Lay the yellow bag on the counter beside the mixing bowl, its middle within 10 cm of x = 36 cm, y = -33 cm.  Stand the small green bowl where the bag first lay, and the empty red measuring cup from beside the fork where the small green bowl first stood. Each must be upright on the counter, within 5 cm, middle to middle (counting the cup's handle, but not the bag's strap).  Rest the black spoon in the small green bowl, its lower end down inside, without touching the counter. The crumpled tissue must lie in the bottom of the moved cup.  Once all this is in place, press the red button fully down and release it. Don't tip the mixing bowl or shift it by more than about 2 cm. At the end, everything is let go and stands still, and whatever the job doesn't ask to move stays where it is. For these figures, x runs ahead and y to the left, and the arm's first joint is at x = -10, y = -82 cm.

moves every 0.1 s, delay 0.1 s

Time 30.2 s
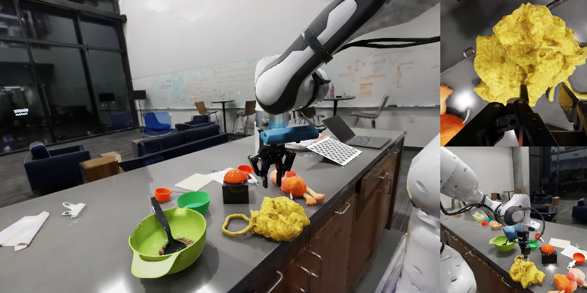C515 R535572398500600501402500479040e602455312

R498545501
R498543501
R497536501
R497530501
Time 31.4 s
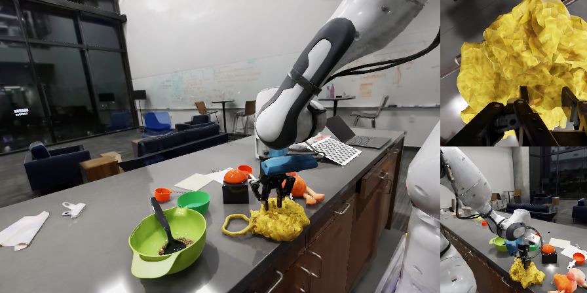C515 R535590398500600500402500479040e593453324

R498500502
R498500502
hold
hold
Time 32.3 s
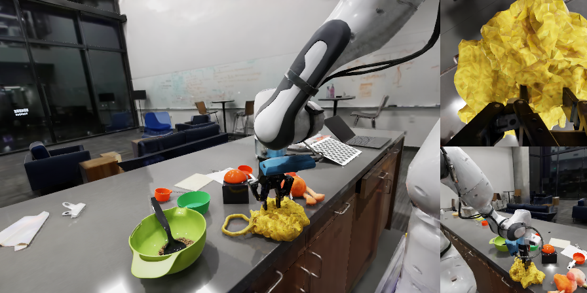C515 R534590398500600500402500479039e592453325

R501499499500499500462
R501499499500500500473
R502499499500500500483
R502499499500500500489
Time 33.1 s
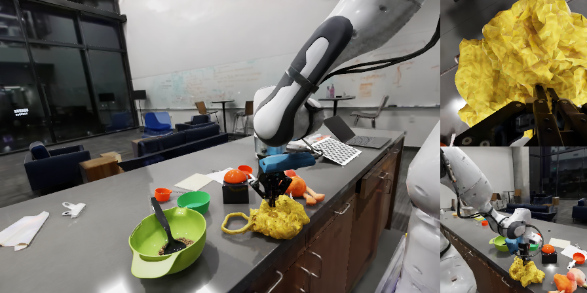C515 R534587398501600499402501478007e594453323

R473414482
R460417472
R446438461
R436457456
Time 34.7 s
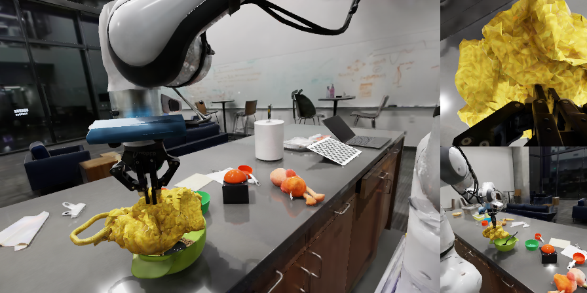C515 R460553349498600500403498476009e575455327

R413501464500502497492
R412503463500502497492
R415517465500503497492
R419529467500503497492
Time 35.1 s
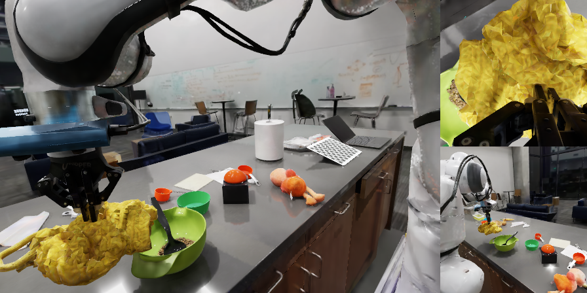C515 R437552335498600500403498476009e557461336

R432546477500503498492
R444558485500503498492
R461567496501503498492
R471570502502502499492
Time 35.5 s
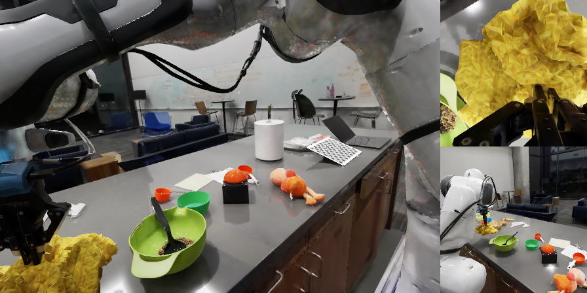C515 R421565324500600498403500476009e538474341

R479564506502502501492
R484557508503502501492
R488543509503502502492
R490532509503501502492
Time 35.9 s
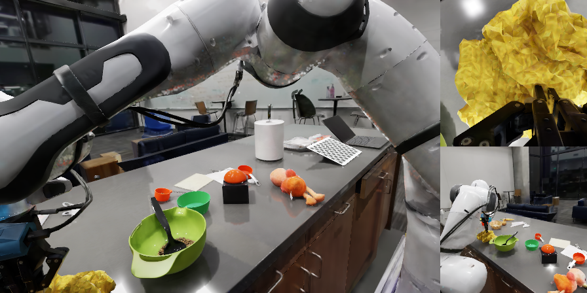C515 R417584323502600497403501477009e530483342

R491518508504501502492
R493508508504501502492
R493503508504501502492
R494503508504501502492
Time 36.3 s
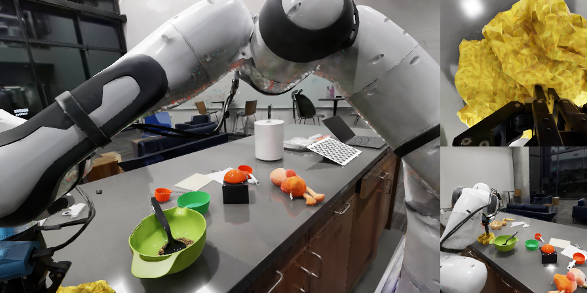C515 R416590323502600497403501477009e528485343

R494503509504501502528
R494502509504501502528
R495502508503501501527
R497502506502501501519
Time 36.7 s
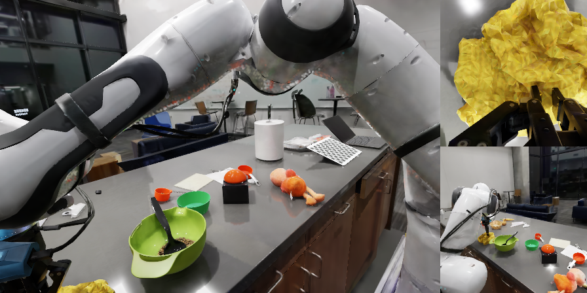C515 R415590324501600499403500478022e527485342

R498502503501501500509
hold
hold
hold
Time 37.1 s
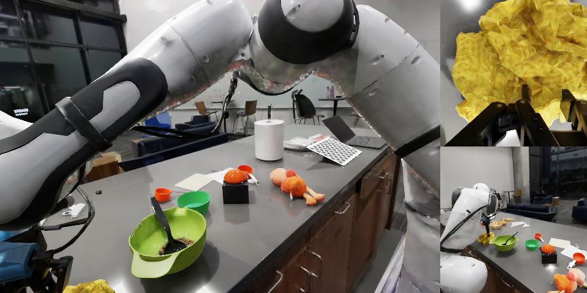C515 R415590325500600500402500479036e527486342

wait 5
R502484501
R502469503
R508460526500500498500
R515454548500499495500
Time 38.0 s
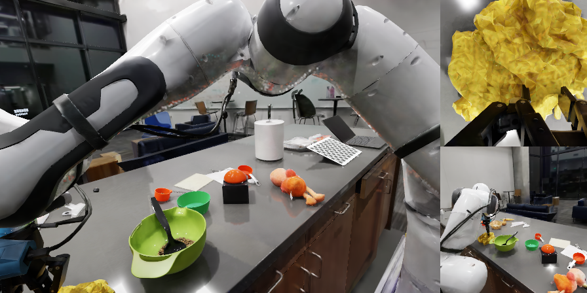C515 R413588326499600501402499479036e527486342

R522460568500499494500
R525467579499498493500
R528477582498498492500
R529482580498497492500
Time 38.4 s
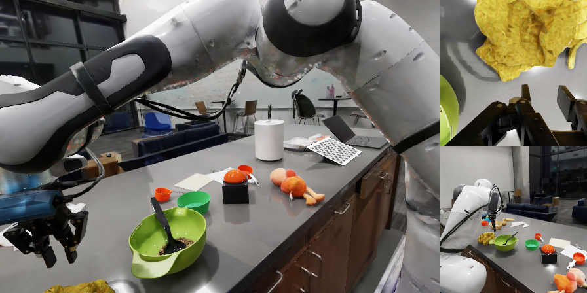C515 R417576350504600504402505481036e531483347

R531484577498497492500
R533484574498497492500
R537483572498497492500
R540482570498497493500
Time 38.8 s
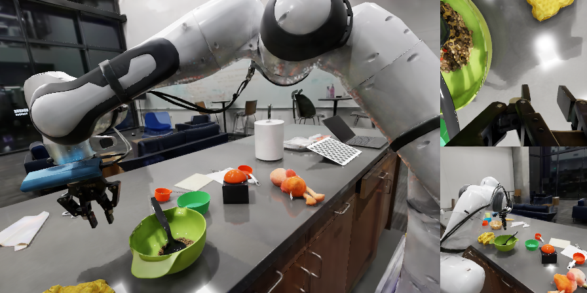C515 R424574372511599505402511481036e533483353

R544482569498498493500
R548481567497498493500
R551483566497498493500
R553486565497497493500
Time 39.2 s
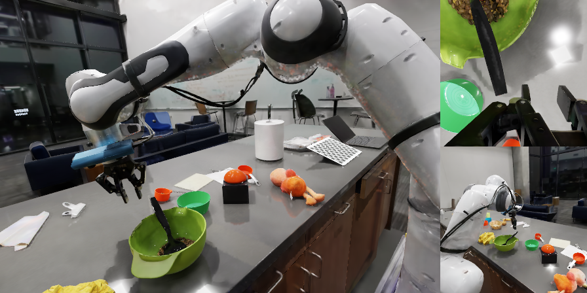C515 R435571396517598507403518482036e536482358

R551497560497497493500
R549507555498497494500
R539524540498497495500
R530539526498497496500
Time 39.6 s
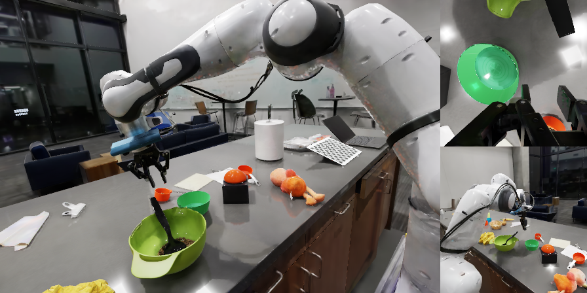C515 R448571416523597506404524483036e540482363

R518535511498496497500
R510524503499496499500
R506510500499496500500
R505501500499496501500
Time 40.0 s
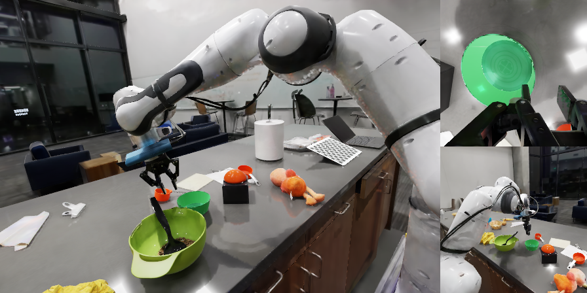C515 R453580420526596505405527483036e540484366

R505497500500497501500
R505497500500497501500
R506497500
R507498500
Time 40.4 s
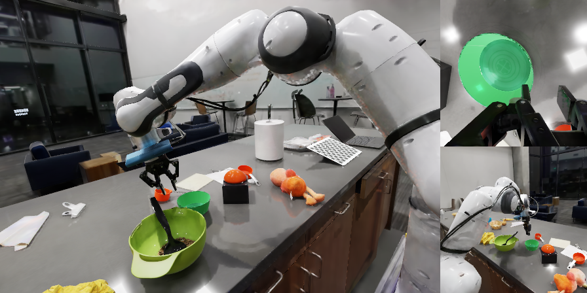C515 R452580420525597505405526481036e540484366

R506498500
R504499499
R502500499
hold
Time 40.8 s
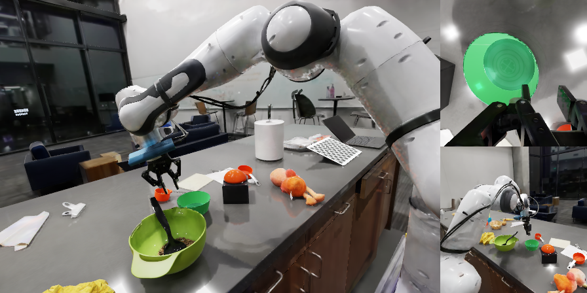C515 R454580421525597506406526480036e541482366

hold
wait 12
R501511502
R503522504
R506532504
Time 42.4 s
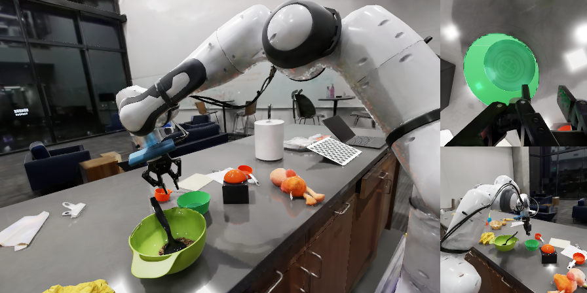C515 R454581421525597506405526480036e541483366

R510540504
R512539503
R512535502
R511528502
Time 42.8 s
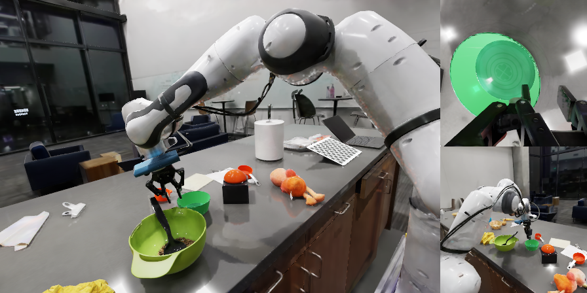C515 R456590422525597505405525480036e540485368

R510522502
R508514501
R506508501
R505504501
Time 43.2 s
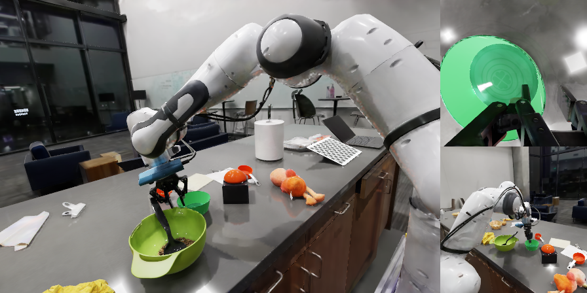C515 R457597422524597504405525480036e540486369

R504502502
R504502502
R504502502
R504501501
R503501500
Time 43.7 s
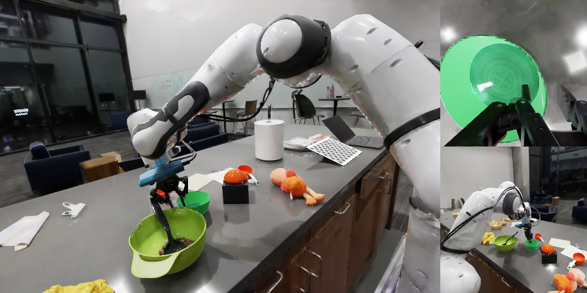C515 R458597422525597505405525480036e540486369

R502500500
R502499500
R501498500
R501497500
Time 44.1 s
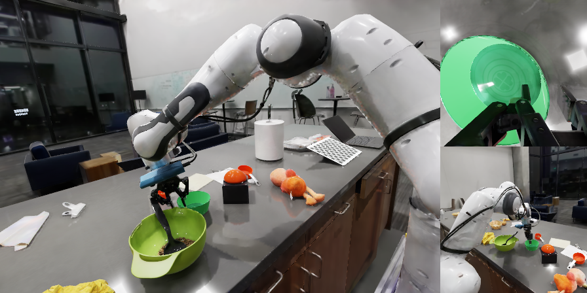C515 R458598422525597506405526480036e540486369

R501497500
R501497500
R501498499
hold
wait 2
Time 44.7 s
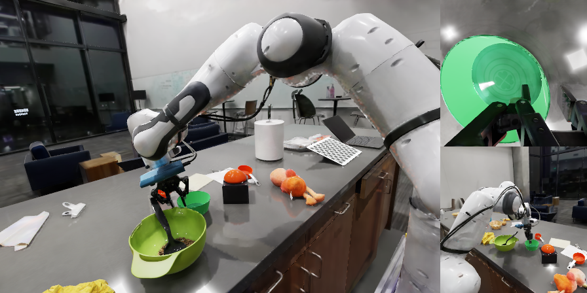C515 R458597422525597506405526480036e540485369

hold
hold
R500500500499500500464
R499499500499500500464
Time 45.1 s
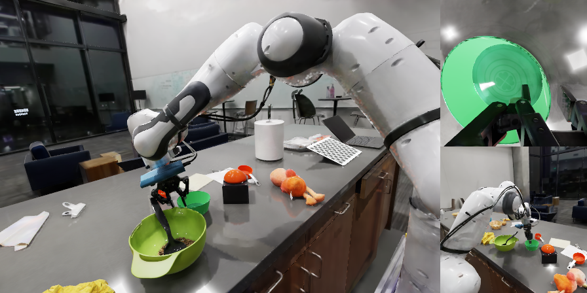C515 R458597422525597506405526480035e540485369

R499499500499500500467
R499499500499500500477
R499499500499500500487
hold
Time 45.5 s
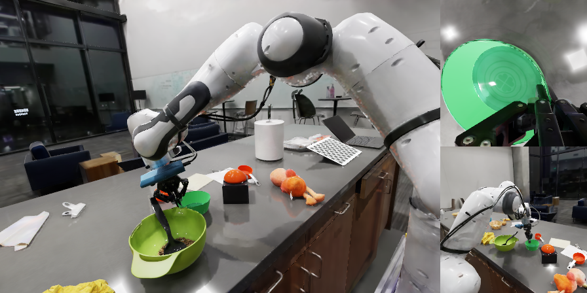C515 R458597422525597506405526480004e541485368

R502485498
R504468497
R526456489
R547448480
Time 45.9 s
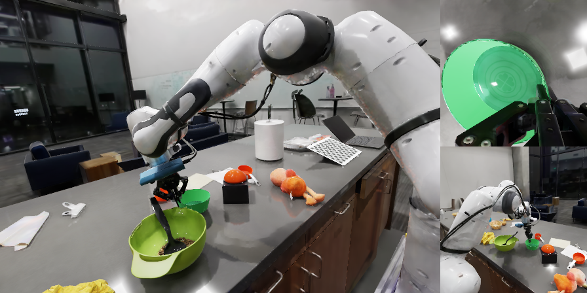C515 R459594423525597506405526481003e542483367

R570460469
R587475461
R595492456
R597503455
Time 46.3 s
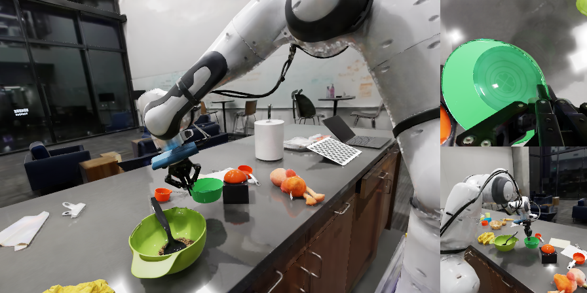C515 R474583417526596505405527482003e553470360

R597509455
R595510455500497502497
R591512458501497502497
R587513460501497502497
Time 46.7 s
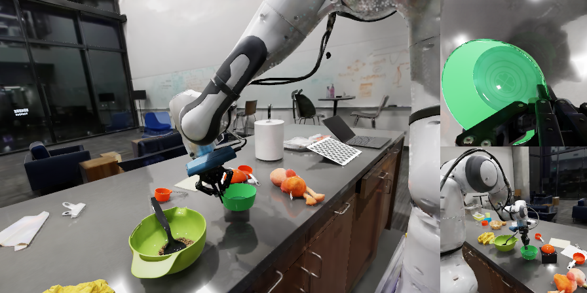C515 R501586406528596504406528481003e567459348

R570518468501498503497
R553523475501498503497
R531523485501498503497
R514523493500498502497
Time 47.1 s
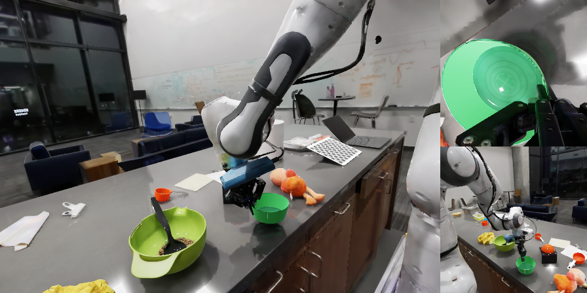C515 R522592397527596505406528482003e577454337

R503515499500497502497
R498508504
R497504506
R497503506
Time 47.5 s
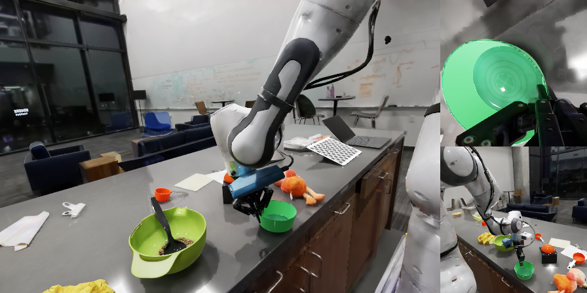C515 R525596394526596504405526481003e578454336

R497502506501498501531
R497502506501498501531
R498502505501498500529
R498502503500498500519
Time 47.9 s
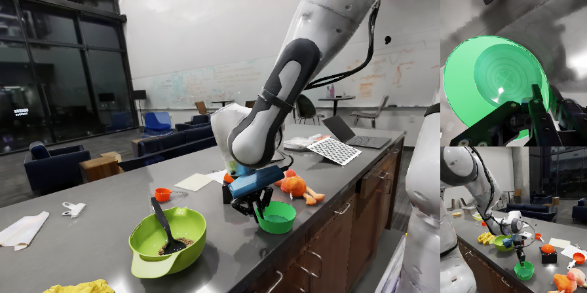C515 R524596395525597505405526481024e578454337

R498502502500499500510
R498501501
hold
R498499500
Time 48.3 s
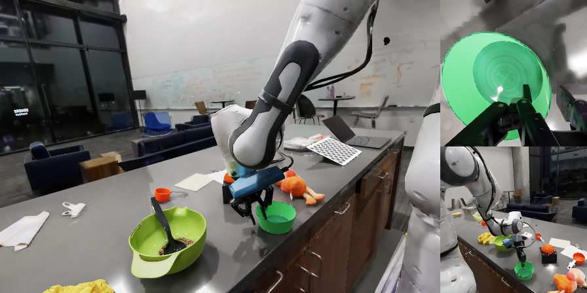C515 R524597396525597505405526480034e578454337

R498499500
R498498500
R498499500
hold
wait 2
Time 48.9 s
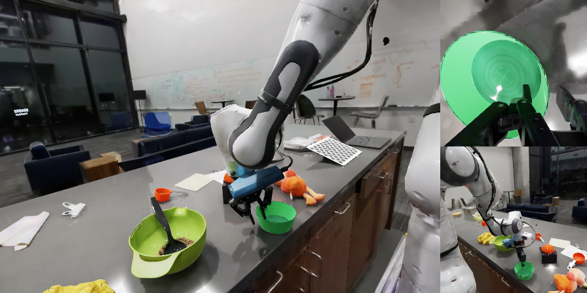C515 R524597396525597506405525480034e578454337

hold
R497483499
R493467498
R494442503
R497422507499499500500
R500417525498497503508
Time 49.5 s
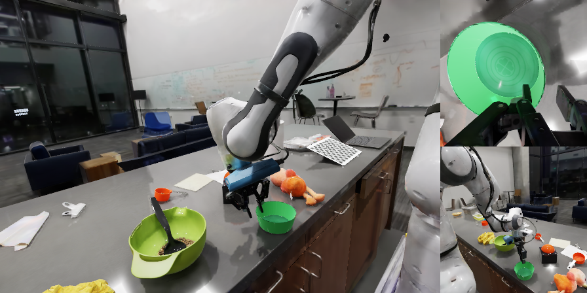C515 R521587399526596506406527480034e580454334

R503420540498496505508
R505441560497496506513
R506462573495495507507
R504483581494495507514
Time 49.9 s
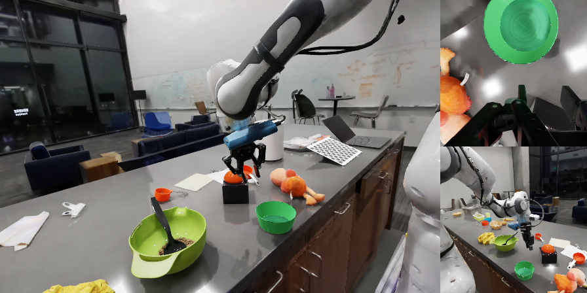C515 R522567412521597509406523476046e585453330

R501497585493494506508
R496505588493494506514
R492508591493493507507
R489507593494493508514
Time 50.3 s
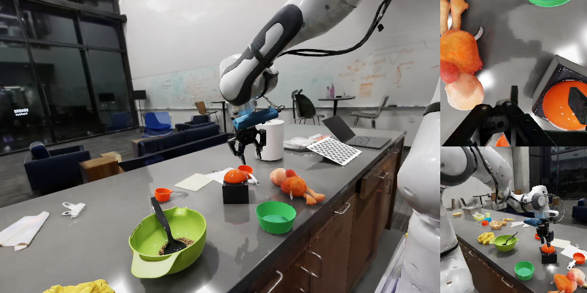C515 R525563437516599507406517471062e581455341

R489506595495493509507
R489506596495493509514
R490507596495493508507
R490516590495493507513
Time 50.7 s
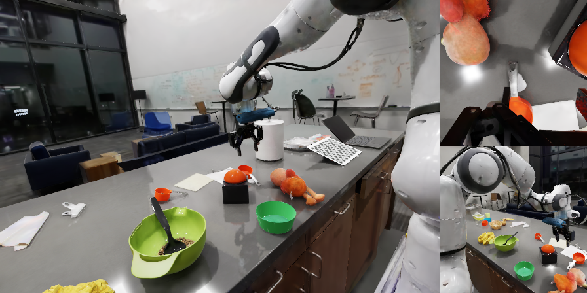C515 R525565464508600505407509464075e574462360

R490524585494494506509
R489539565495495505508
R488550549496496504500
R488539528497497503500
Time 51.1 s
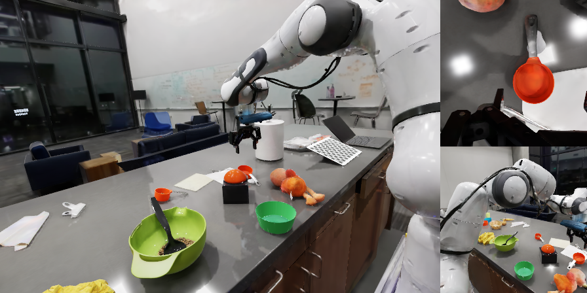C515 R526573487503600502409503460087e570474378

R487521515498498503500
R487503509500498503500
R489493505500499503500
R490491503
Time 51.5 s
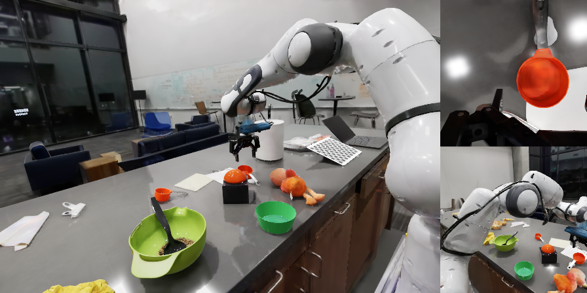C515 R525582492502600500409502458088e568481385

R492493500
R494496498
R497499497
R499500497
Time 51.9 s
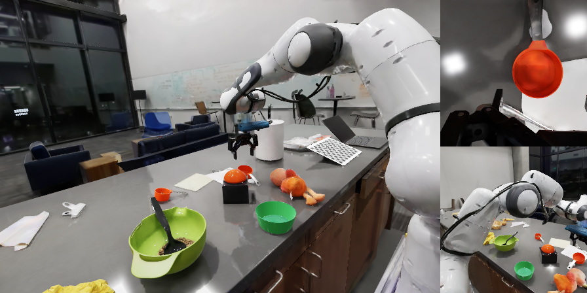C515 R523580493500600500409500458088e567482385

hold
hold
R502500501
hold
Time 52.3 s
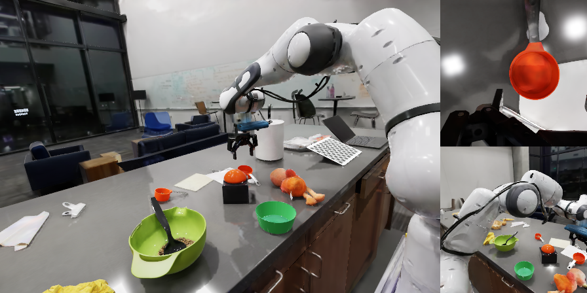C515 R523580492500600499409500458088e567482385

hold
hold
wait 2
R500513500
R500525499
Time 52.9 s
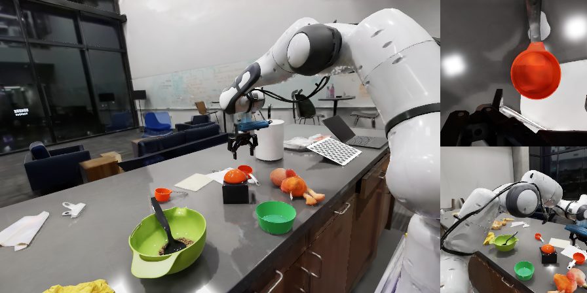C515 R523580492500600499409500458088e567482385

R500536500
R500542501
R499542502
R500539501
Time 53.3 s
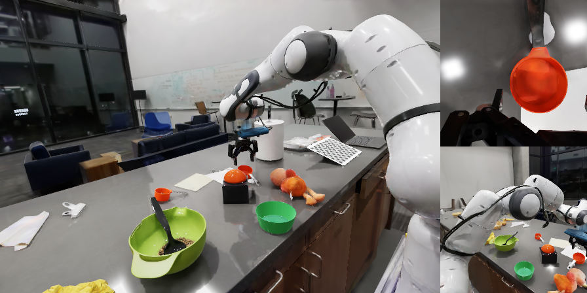C515 R523589492501600497409500458088e566485388

R500531500
R500525500503500501500
R500515500503500501500
R500507499503499501500
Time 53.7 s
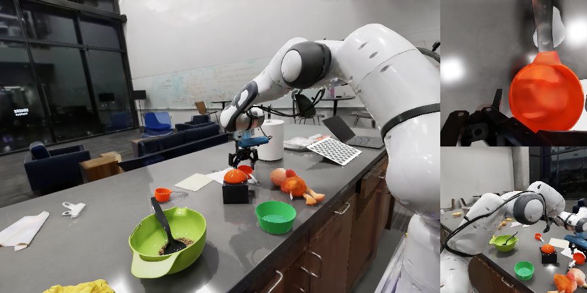C515 R523599492501600497409500458088e565489390

R500502499
hold
hold
hold
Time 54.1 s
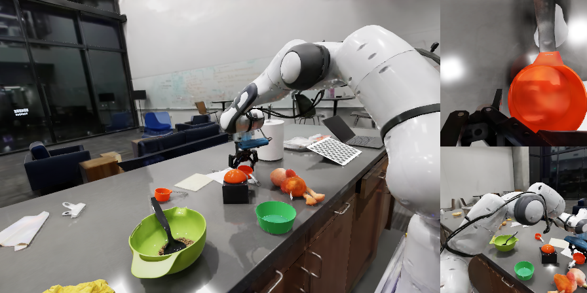C515 R523600493501600498410500457088e565490390

R501500497
R502499496
R502497496
R502496496
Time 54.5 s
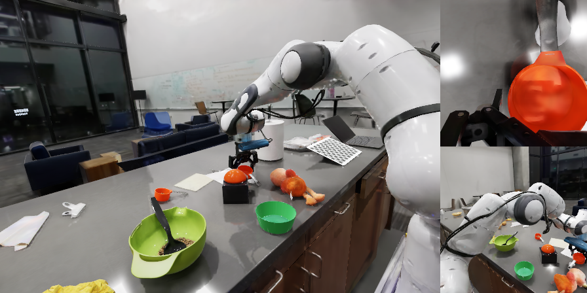C515 R523601492500600500410500457088e565489390

R501496498
R500498499
hold
hold
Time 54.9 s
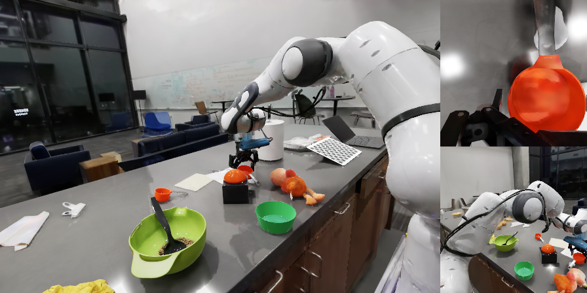C515 R523600492500600500410500457088e565488389

R500502501
hold
hold
hold
R499501502
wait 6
R499501502500500500460
R499500502500500500460
R499500502500500500460
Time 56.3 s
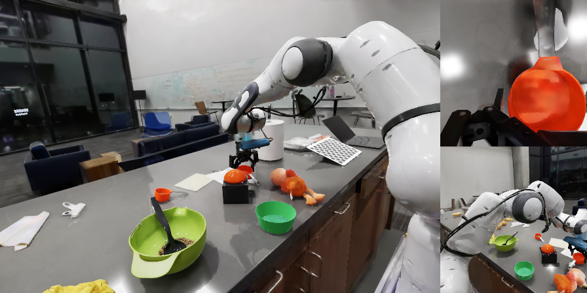C515 R523600491500600500410500457075e565488389

R499500502500500500460
R500484501500500500460
R500468501500500500460
R499443497499500500460
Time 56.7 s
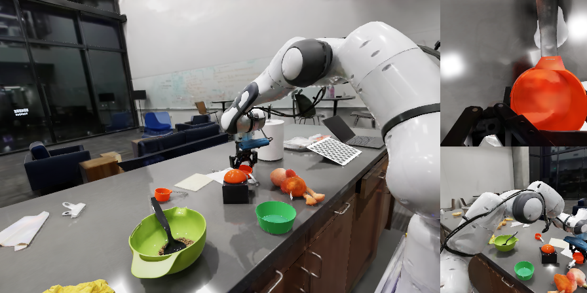C515 R523599493500600501410500457071e565487389

R498422491
R489411478
R480409467
R466428451
